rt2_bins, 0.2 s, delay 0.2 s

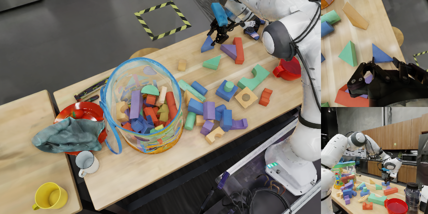R 653 -153 42, 19 44 -88, 91 -42 -2, 68. Camera 83 585 1030, 36 -26 -89, -59 -81 0

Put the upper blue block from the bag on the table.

0 128 128 128 128 128 128 61
